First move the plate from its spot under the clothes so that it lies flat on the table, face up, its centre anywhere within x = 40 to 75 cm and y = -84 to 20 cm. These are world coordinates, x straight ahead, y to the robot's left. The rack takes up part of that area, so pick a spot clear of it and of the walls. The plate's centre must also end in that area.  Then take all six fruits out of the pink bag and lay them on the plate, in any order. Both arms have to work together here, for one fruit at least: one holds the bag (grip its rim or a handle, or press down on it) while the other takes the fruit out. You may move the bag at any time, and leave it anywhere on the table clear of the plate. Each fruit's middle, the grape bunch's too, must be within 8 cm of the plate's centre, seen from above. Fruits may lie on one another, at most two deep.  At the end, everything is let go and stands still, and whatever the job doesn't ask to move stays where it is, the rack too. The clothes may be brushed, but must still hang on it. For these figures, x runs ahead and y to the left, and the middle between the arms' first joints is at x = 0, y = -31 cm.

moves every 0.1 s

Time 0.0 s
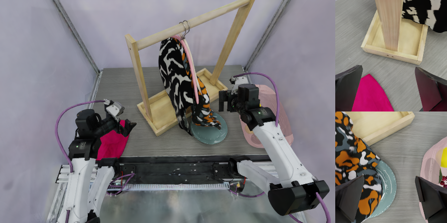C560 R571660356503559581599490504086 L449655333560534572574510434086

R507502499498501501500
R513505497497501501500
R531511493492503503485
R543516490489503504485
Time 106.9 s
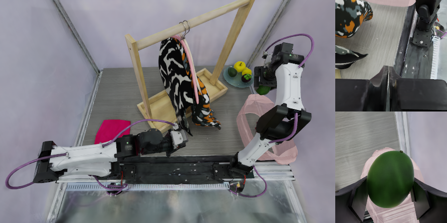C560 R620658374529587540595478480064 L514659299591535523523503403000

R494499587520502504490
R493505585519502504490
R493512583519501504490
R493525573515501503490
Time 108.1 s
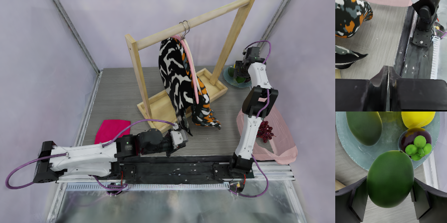C560 R617693425525579556596488474064 L514659299591535523523503403000

R503524522505500500490
R502517516504500500490
R501513513504500500490
R501508512504500500490
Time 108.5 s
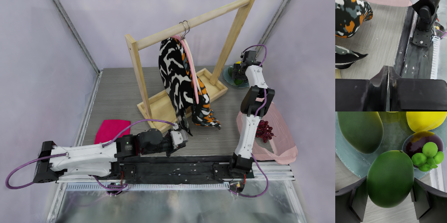C560 R618700427525579556596488474064 L514659299591535523523503403000

R501505510504500500490
R500504509504500500490
R500502508504500500490
R500502507503500500490
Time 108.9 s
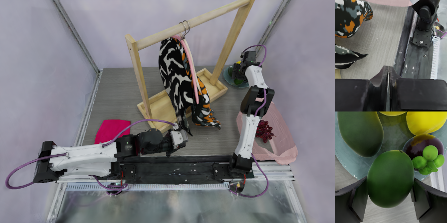C560 R618700428526578557596488473064 L514659299591535523523503403000

R499503506
R499503505
R499503505
R500503505
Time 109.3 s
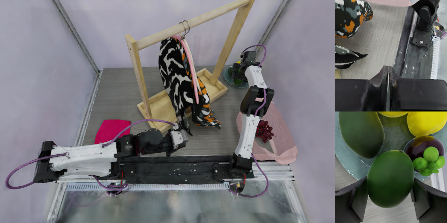C560 R618701429526578557596488473064 L514659299591535523523503403000

R500502504
R500502502
hold
hold
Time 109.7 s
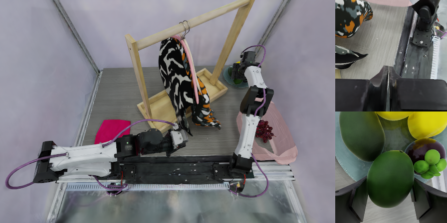C560 R618701430526577558596488473064 L514659299591535523523503403000

hold
hold
hold
hold
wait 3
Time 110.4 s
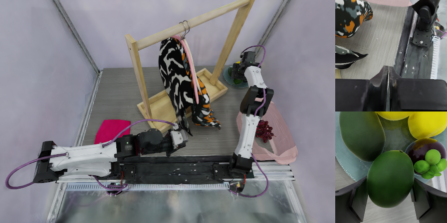C560 R618701430526577558596488473064 L514659299591535523523503403000

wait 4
R500498500
hold
hold
R500498500500500500514
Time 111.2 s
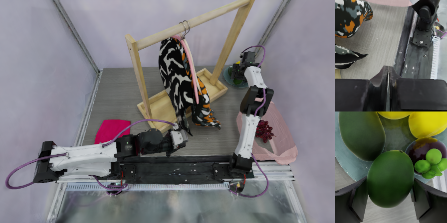C560 R618702430526577558596488473064 L514659299591535523523503403000

R500498500500500500510
R501498500500500500509
hold
hold
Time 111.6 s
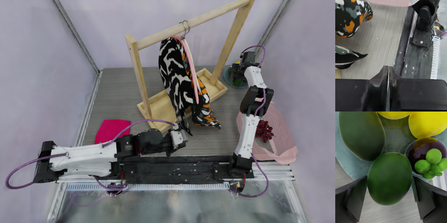C560 R618702430526577558596488473074 L514659299591535523523503403000

hold
R500492499501500500500
R500486499
R500469498503500499500
R500452496505500499500
R501433491507500498500
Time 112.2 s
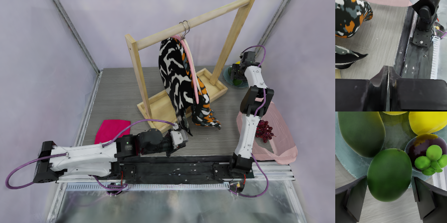C560 R618700428525579556596488474074 L514659299591535523523503403000

R502416485510500498500
R505408470508500499506
R508414455504500500506
R510432439499499502509
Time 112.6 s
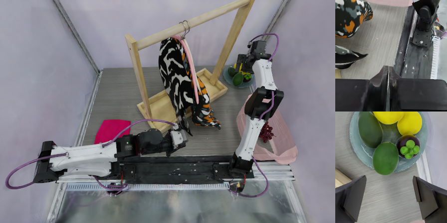C560 R617674422525573564596490473079 L514659299591535523523503403000

R514450429495500503506
R514469423493499503506
R512477424494498503500
R509488426496497502500
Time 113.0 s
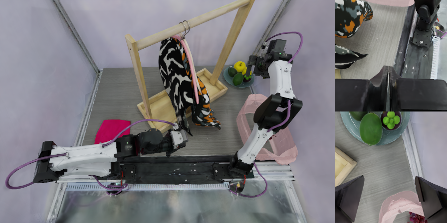C560 R621663399524577559595493471085 L514659299591535523523503403000

R508494430499496502500
R509501430500496501500
R511503433503496501500
R513504433504496500500
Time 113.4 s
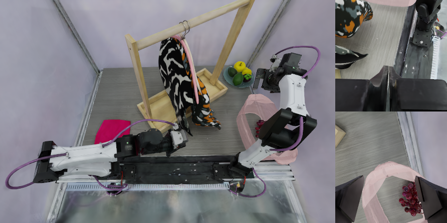C560 R624664375521580556595496470085 L514659299591535523523503403000

R513504433505495500500
R513505432505495500500
R512507432505494500500
R510509433504493500500
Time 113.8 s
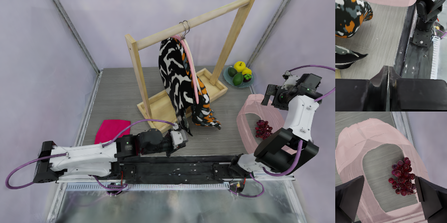C560 R629666351522578558595498468085 L514659299591535523523503403000

R508511434503492500500
R504511442502491501500
R499513449501491502500
R495512466500491503500
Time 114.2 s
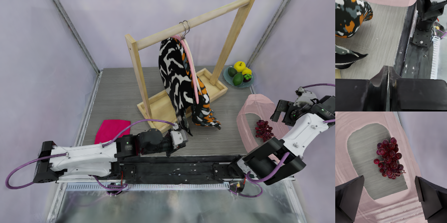C560 R633666333523576560594498466085 L514659299591535523523503403000

R492512477500491503500
R490509490500491503500
R491508495500493503500
R492506497501495502500
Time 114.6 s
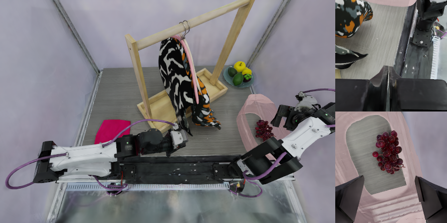C560 R633668328519577561596499471085 L514659299591535523523503403000

R493506498501496502500
R494506498501497502500
R494506499500497502500
R495505499500498502500
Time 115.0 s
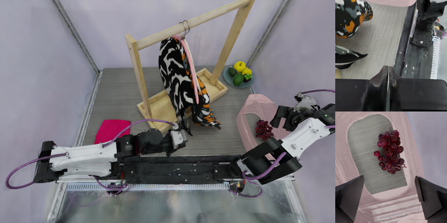C560 R632668328518577562596499473085 L514659299591535523523503403000

R496503499
R498502500
hold
hold
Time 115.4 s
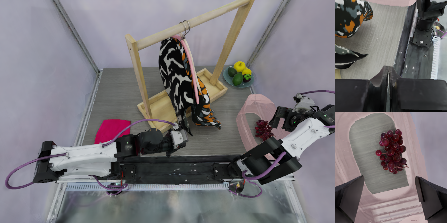C560 R631669327516577562597501474085 L514659299591535523523503403000

hold
R500506500500498499500
R501512501500497497500
R502529502500493493500
R506539505501490489500
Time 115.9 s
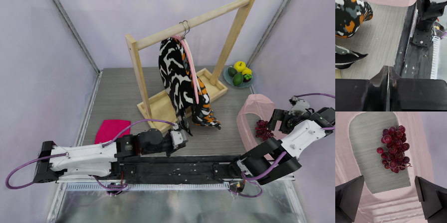C560 R629674327514578561597501476085 L514659299591535523523503403000

R509548507502491489500
R514549509503494489500
R517545512504497490500
R519542514504498491500
